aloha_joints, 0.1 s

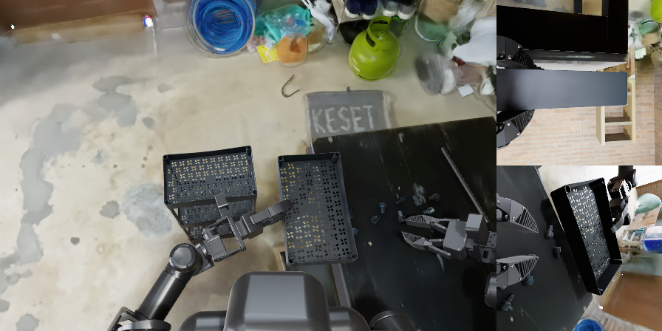R joints 43 -44 -50 -117 -28 16 80, 295 -392 860, 39 75 -54, 88 -47 -2, 33. L joints -2 26 -29 -107 111 33 2, 382 -81 812, 41 -91 0, -1 0 100, 50. Camera 51 35 1885, 40 0 -92, -3 -100 -1
[-0.039, 0.450, -0.506, -1.865, 1.933, 0.582, 0.035, 0.52, 0.748, -0.764, -0.873, -2.048, -0.495, 0.277, 1.400, 0.35]

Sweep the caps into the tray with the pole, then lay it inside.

[0.122, 0.546, -0.437, -1.973, 1.926, 0.547, -0.033, 0.08, 0.699, -0.753, -0.903, -1.889, -0.478, 0.281, 1.388, 0.37]
